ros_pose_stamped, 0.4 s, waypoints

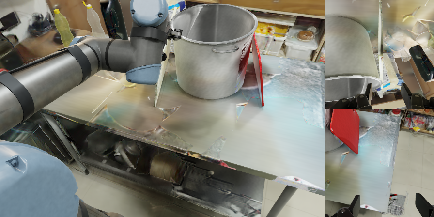R 370 -386 418, 48 1 -88, 3 -100 0, 88. L 563 198 389, 76 15 -63, -3 98 21, 52. Camera -118 4 773, 66 22 -72, 22 -97 -9
right_pose: {position: {x: 0.3699, y: -0.3855, z: 0.4181}, orientation: {x: -0.969, y: -0.016, z: -0.248, w: 0.003}}
right_gripper: {position: 0.0876}
left_pose: {position: {x: 0.5627, y: 0.1979, z: 0.3890}, orientation: {x: 0.032, y: 0.901, z: 0.100, w: 0.420}}
left_gripper: {position: 0.0520}

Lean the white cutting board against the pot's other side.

finished: true
